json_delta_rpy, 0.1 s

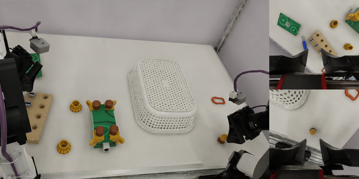R 148 -363 72, 46 20 -87, 42 -91 2, 53. L 330 342 132, 46 -41 -79, -73 -68 -8, 52. Camera -249 190 731, 66 -24 -71, -15 -97 19

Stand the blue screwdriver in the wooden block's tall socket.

{"right": {"grip": 0.59}, "left": {"position": {"x": 9.8, "y": 20.0, "z": -11.7}, "rotation": {"roll": -2.3, "pitch": -0.7, "yaw": 2.8}, "grip": 0.58}}
